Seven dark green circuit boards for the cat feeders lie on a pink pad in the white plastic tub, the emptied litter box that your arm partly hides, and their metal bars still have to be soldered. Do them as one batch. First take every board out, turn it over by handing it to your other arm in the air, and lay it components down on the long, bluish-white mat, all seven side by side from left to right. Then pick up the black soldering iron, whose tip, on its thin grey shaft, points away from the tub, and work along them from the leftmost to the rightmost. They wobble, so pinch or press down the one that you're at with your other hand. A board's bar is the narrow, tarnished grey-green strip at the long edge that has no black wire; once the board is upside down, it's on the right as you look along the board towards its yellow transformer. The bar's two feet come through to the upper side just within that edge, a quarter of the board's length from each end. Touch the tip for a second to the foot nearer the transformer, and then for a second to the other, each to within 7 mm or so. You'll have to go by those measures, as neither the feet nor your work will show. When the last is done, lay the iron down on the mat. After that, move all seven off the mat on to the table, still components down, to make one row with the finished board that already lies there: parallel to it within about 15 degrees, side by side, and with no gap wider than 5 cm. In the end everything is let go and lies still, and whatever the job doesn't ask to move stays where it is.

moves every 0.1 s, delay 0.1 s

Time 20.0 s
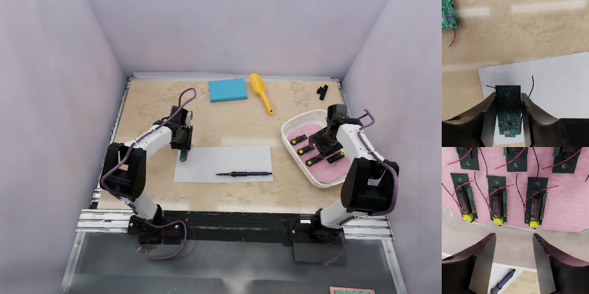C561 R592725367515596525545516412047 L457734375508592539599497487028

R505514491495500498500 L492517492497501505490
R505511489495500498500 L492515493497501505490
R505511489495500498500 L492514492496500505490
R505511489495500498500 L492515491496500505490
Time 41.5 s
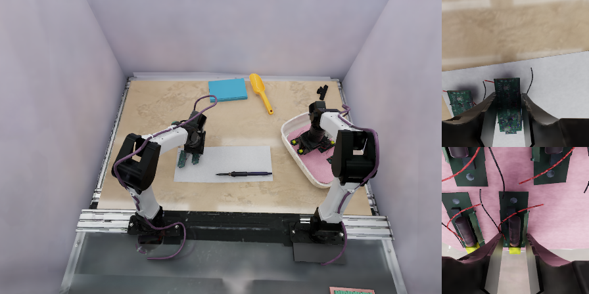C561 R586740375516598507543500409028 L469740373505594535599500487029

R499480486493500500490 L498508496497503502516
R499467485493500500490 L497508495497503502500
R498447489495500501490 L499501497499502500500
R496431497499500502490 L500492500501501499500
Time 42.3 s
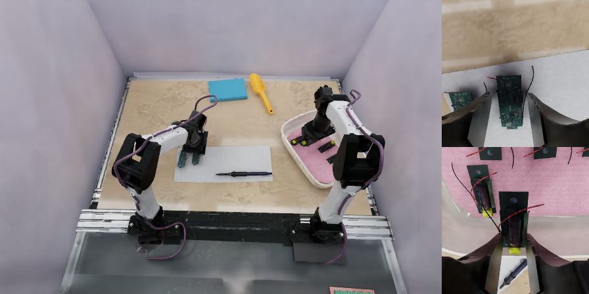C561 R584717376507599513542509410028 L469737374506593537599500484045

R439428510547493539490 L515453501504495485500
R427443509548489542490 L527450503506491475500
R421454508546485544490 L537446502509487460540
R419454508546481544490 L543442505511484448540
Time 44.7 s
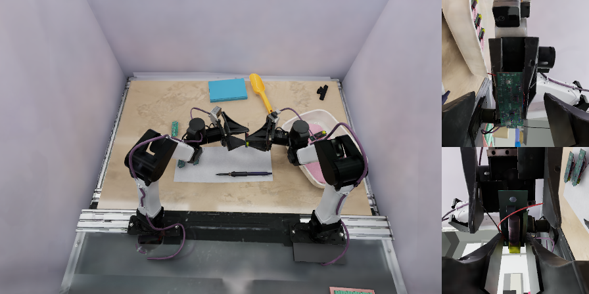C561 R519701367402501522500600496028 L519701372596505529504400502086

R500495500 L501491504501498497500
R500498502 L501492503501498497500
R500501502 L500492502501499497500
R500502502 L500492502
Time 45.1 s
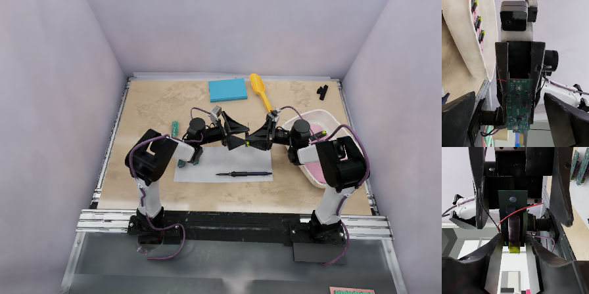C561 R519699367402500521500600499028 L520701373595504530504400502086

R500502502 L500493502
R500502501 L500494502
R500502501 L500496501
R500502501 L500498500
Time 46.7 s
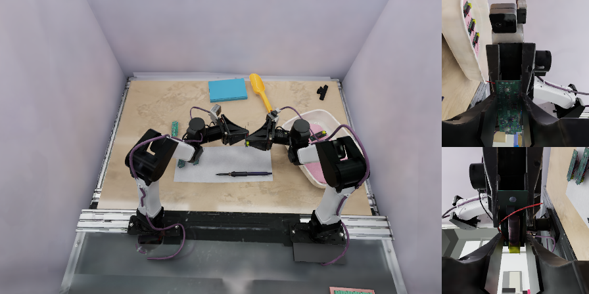C561 R519700367402501521500600497028 L520698374595501531501400501029

L500500500499500501483
L500500500499500501483
hold
R500500500500500500520
R500500500500500500520
R500500500500500500518
L500496499
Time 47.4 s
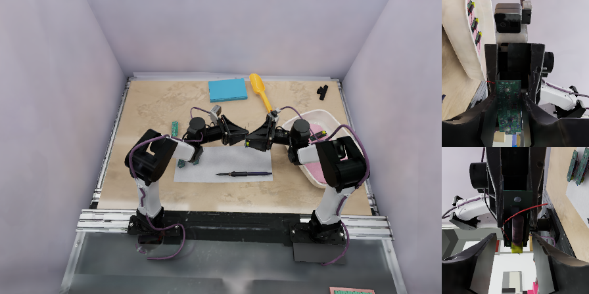C561 R519699367402501521500600497047 L520700374595505531503400505029

L500493499503500499490
L500493499504500498490
L500493499504500498490
L500496500503500499490
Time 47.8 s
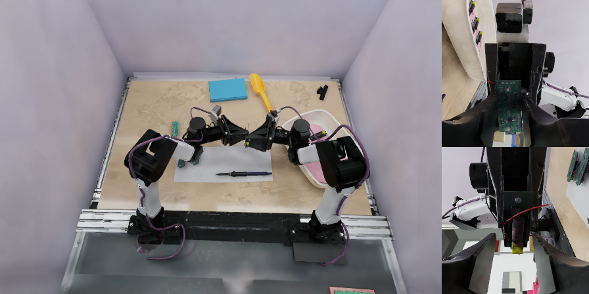C561 R519699367402501521500600497047 L520699374595504531503400504029

L500497500
R505502499 L496500500
R511504498498500499500 L493502500501500501490
R525510502491507497500 L483513501500497506490
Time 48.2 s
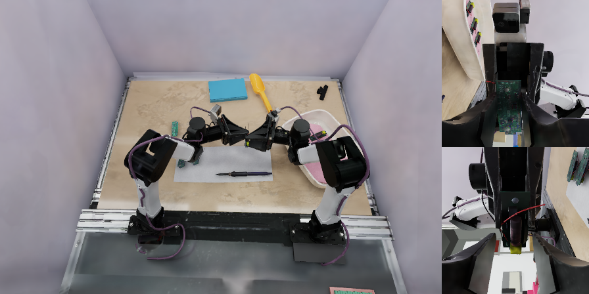C561 R519699367402501521500600497047 L520698374595503531502400502029

R538516505485514494500 L473523503498493512490
R550522507476524487500 L465535501495489521490
R554524507471531482500 L459546501493485529490
R554525507469534477500 L458551499492485534490
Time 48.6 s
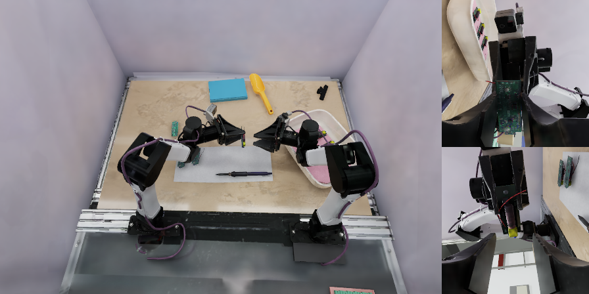C561 R531700370408511539506599485047 L514699374592511538513401498029

R554531505466534473500 L458555496492486538490
R555537505463533469500 L456559494491488541490
R556535506463531467500 L454561492490490543490
R558529504464528464500 L453557492490493545490
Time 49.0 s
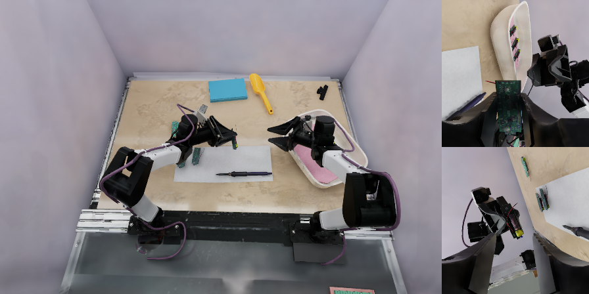C561 R544701375429538559518591463047 L506704373581533548539408499029

R559526499464526462500 L453548494492495545490
R560524496462522460500 L454540495493499545490
R561524493460520460500 L453539492492501546490
R559527494458516460500 L453539490491504547490
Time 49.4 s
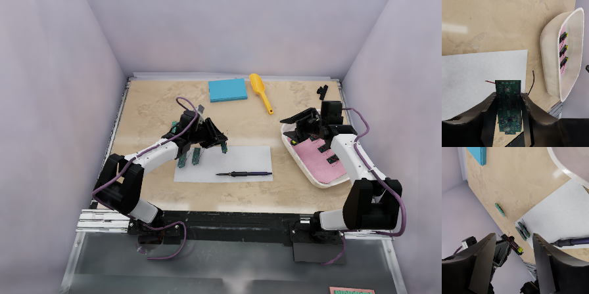C561 R559699382463570561533571438047 L497711374560560552570429502029

R558527493457513460500 L454540488490506548490
R552529497462508464500 L459544487488509548490
R545531501467505468500 L462547487486510548490
R534542500474503476500 L467548489486510544490
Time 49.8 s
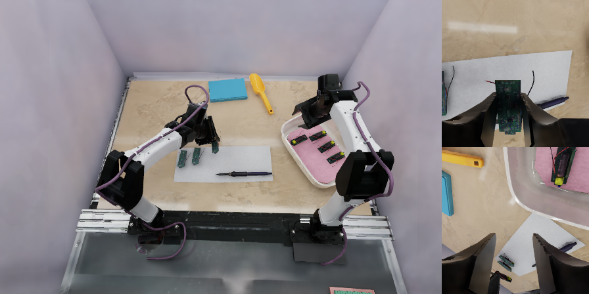C561 R573702390497592540542537417047 L489716376536579549592460497029

R525548502480502482500 L472546490488510539490
R515553498486501489500 L478545491489508530490
R508553498492501494500 L484544493491506523490
R505549495495501497500 L488543494492503515490
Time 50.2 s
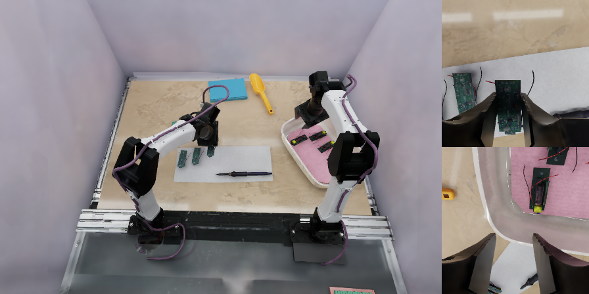C561 R579714393513596525545517412047 L486726376514590542599490489029

R503548491495501498500 L491542494494501510490
R503538490494501498500 L491535493494500507490
R503531489493501498500 L489531490494499506490
R503523490494501498500 L488528487493499506490
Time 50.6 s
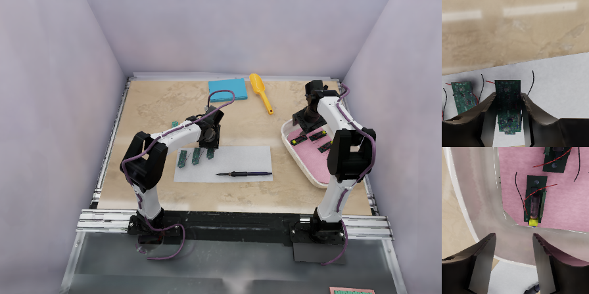C561 R579724392513596523546515412047 L486732377510591541599496486029

R503519489494501498500 L487527485492499506490
R503517489494501498500 L487525486492499506490
R503515489494501498500 L488524486492499506490
R503515489494501498500 L487524486492499506490
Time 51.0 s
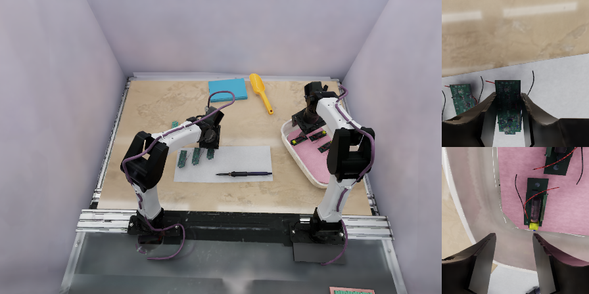C561 R579726392514596523546515412047 L486733377510591541599496486029

R503513489494501499500 L487524485492499506490
R502510492495501499500 L488521487493499506490
R501504495497500500500 L491513491495499504490
R501500496 L494504496498499502490
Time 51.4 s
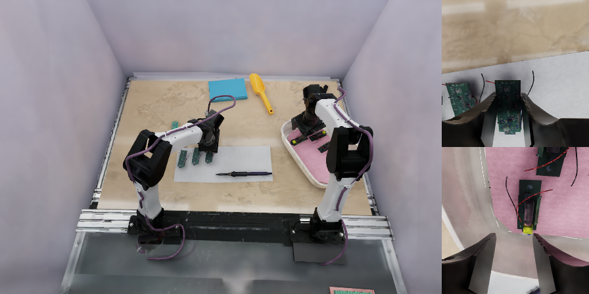C561 R580729390515597519546511412047 L484739374506593536599499486028

R501499496 L496499498
R501499497 L497499498
R501499498 L498498499
R500499499 L499498499
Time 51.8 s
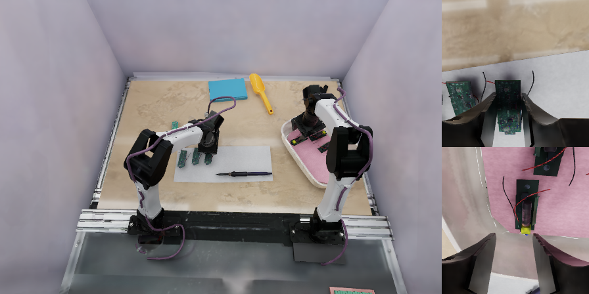C561 R580730390515597518546509411047 L483740373505594534599500486028

R500498500 L499498500
L500498500
L500497501
L501497501
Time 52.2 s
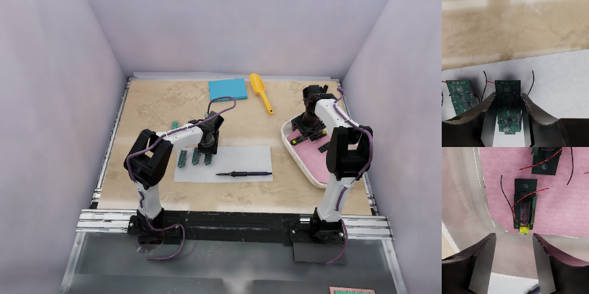C561 R580730389515597517546509412047 L483740373504594534599500486028

R500498501 L501497501
R499498501 L501497501
R499498501 L501497501
R499498501 L501497501
L501497501
L501498501
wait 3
R500505499499500500500
R500512498497501500500
R500520496495501500500
R500528494492501500500
R500532493491501499500
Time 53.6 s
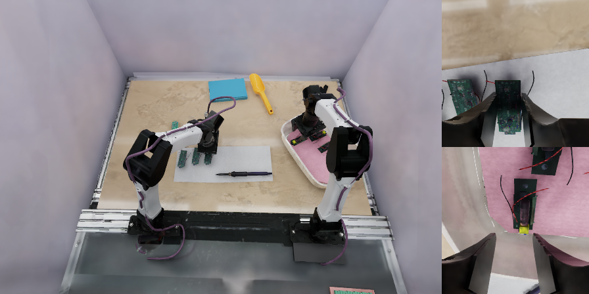C561 R580731389515598516546507411047 L483739373505594535599500486028

R501531493491501499500
R501524494493501499500
R501519495495501499500
R501516495496501499500
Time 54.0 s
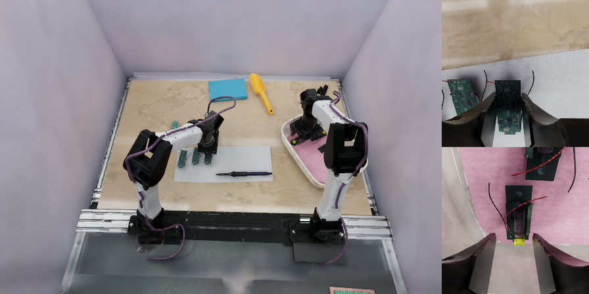C561 R580737388515598510546502411047 L483739373505594535599500486028

R501515496496501499500
R501516495496501499500
R501516495496501499500
R501515496496501499500
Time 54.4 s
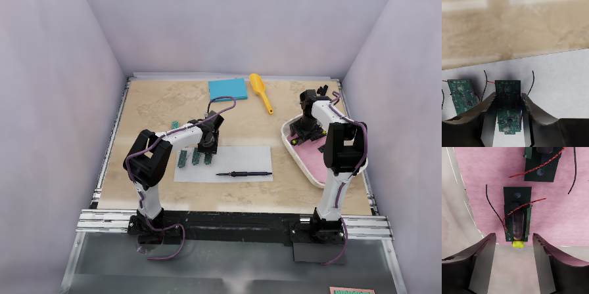C561 R580738387515598509546501411047 L483739373505594535599500486028

R501513496497501499500
R501512497497501499500
R501512497
R501511497
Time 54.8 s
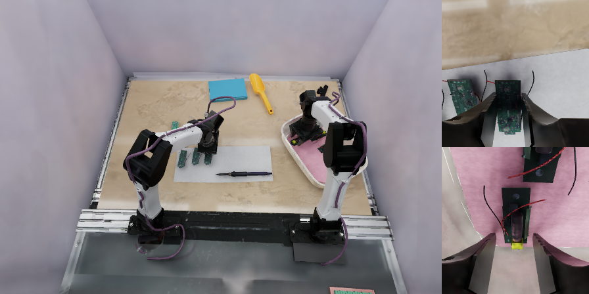C561 R580739387515599508546500411047 L483739373505594535599500486028

R501510497
R501507498
R501506499
R501505499
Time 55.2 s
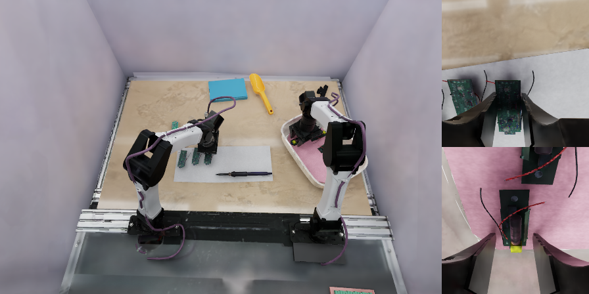C561 R580740387515599507546499411047 L483739373505594535599500486028

R501504499499500499463 L500503500499499501490
R501502499499500499463 L499506499
R502502497498501499472 L499508499498499502490
R502502496498501500483 L498510499497499502490
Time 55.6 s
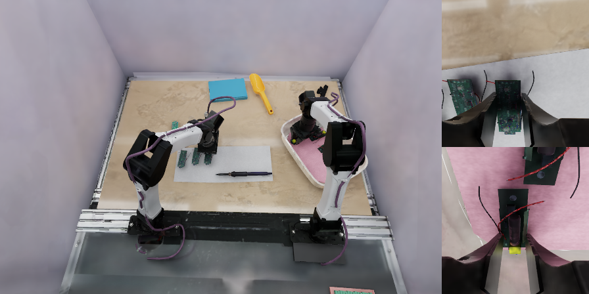C561 R580740387515599508546500411028 L483739373505594535599500486028

R502502496498501500483 L498510499497499502490
R502502496498501500483 L498509500498499502490
R501498493496501500490 L500506500498499501518
R501493489495501500490 L500504500499499501518
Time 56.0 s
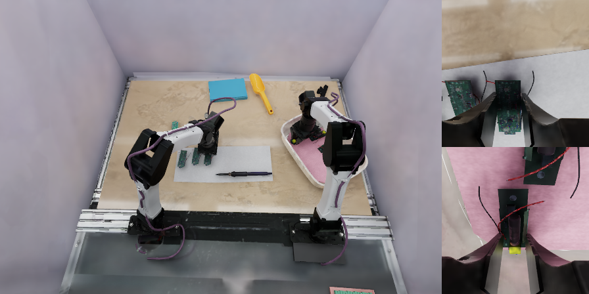C561 R580740387515599508546500411028 L483741373504594533599501486029

R502480487494501500490 L500504501499499501516
R502466485493501500490 L500505500
R500447490495500501490 L500499502500500500500
R497431499500500502490 L501492502502500499500
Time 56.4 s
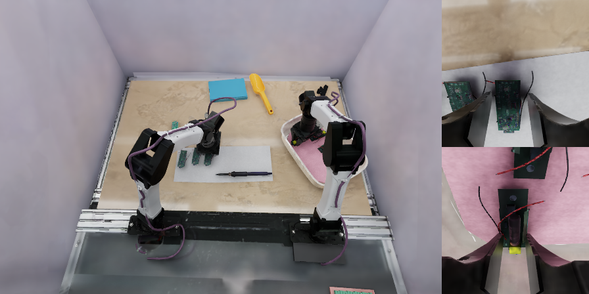C561 R580736385515599502546495411028 L483741373503594533599501487045

R492420510511500509490 L502481505505500497500
R488415515520500517490 L504472506507500495500
R474411512532499528490 L505462505506499495500
R462404513543498536490 L506455502505499494500
